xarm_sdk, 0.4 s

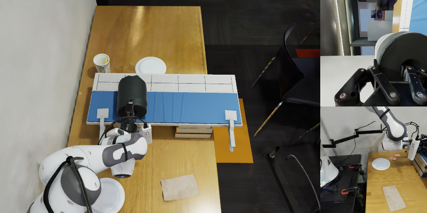R 733 103 268, 100 -7 0, 0 1 -100, 48. Camera -24 -15 1369, 56 -1 -83, -1 -100 0
arm.set_servo_cartesian([733.0, 103.2, 268.3, -90.0, 0.6, -94.1])
arm.set_gripper_position(462)

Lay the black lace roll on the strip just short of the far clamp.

arm.set_servo_cartesian([737.8, 105.1, 288.8, -90.3, -0.4, -93.1])
arm.set_gripper_position(74)
